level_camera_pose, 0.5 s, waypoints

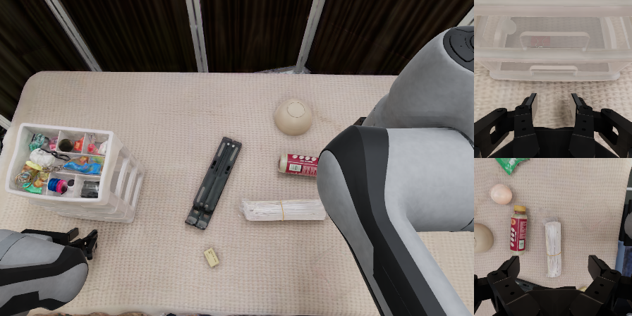R 203 532 179, 0 100 0, -1 0 -100, 85. L -404 802 115, 6 81 58, 99 0 -10, 42. Camera 839, -1 93 37, 100 1 0
R551633295500600500499500400085 L399701279506581558599500490042

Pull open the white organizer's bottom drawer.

L399702282506581558599500490042
